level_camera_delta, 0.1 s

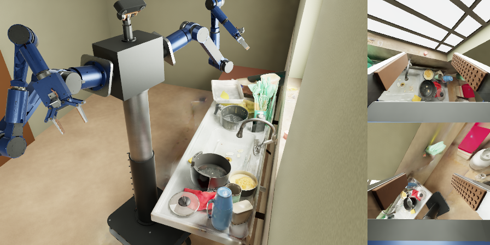R -359 531 746, 44 83 -33, -89 37 -27, 75. L 353 525 1493, 62 60 -50, -31 -40 -86, 75. Base. Camera 1397, 0 56 83, 100 0 0

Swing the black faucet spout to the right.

L500500500500500500500 B510497498
